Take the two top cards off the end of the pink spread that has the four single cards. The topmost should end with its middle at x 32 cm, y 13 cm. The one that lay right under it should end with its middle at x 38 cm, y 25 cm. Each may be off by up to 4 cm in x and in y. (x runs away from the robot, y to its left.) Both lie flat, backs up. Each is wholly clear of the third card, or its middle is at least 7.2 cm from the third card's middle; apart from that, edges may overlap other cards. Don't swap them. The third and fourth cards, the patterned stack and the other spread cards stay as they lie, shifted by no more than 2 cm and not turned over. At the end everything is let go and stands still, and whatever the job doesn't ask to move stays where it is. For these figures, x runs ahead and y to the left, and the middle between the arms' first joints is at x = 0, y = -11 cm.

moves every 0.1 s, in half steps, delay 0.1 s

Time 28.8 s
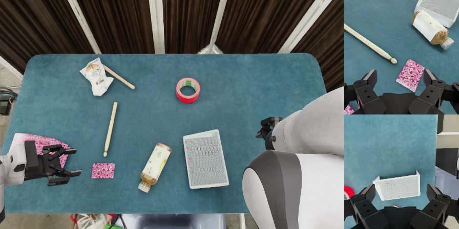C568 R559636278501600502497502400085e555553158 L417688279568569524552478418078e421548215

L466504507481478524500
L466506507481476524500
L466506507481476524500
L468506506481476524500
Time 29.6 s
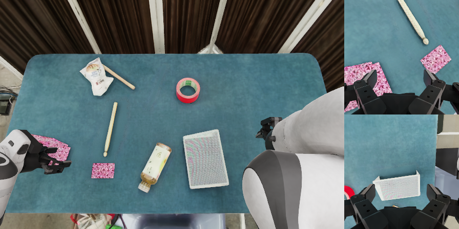C568 R559636278501600502497502400085e555553158 L401691284532592521583482448078e417546204

L468518503479478524500
L466520505479476524500
L469522507481478524500
L483516504489488515500
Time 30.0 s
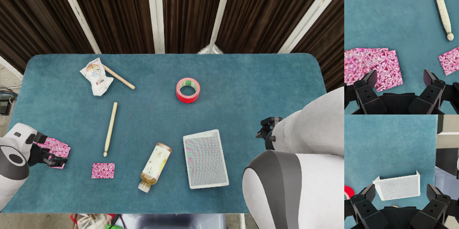C568 R559636278501600502497502400085e555553158 L396694285516598513592490463078e421547210

L487514502491488510500
L484512499491486510500
L483516501489488515500
L490514502492490512500
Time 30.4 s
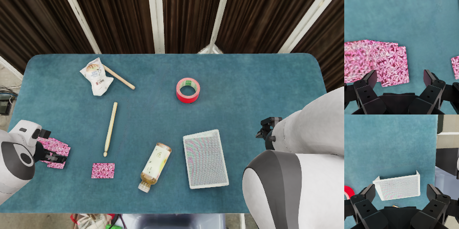C568 R559636278501600502497502400085e555553158 L392697285506600506596496473078e424548216

L493512502495492509500
L492512500493494507500
L490514502493494507500
L493512502495496506500
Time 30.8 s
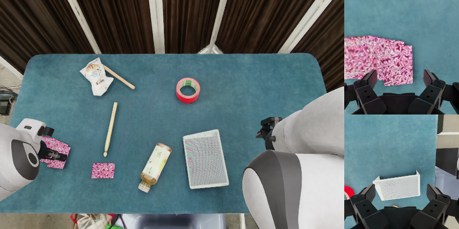C568 R559636278501600502497502400085e555553158 L391699285500600502598500478078e426549221

L497506500
hold
hold
hold
